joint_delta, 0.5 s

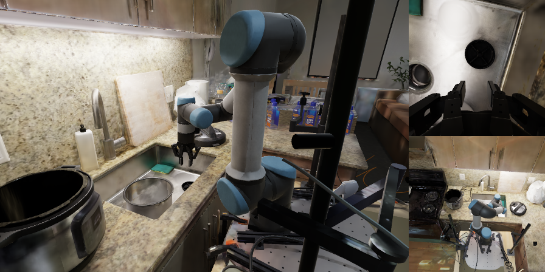R joints -219 -90 132 -133 -88 44, 399 -139 173, 3 1 -100, -99 -12 -4, 33. Camera -6 681 661, 33 -87 -37, -93 -36 0

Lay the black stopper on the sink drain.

R471598506406483521501
